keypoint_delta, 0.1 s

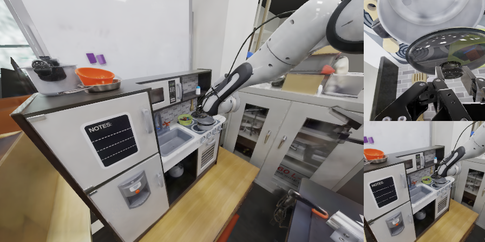R 114 339 751, -31 73 61, -90 -1 -44, 31. Camera 459, -2 48 87, 100 4 0

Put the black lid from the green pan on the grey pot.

R525494477470500485526500512
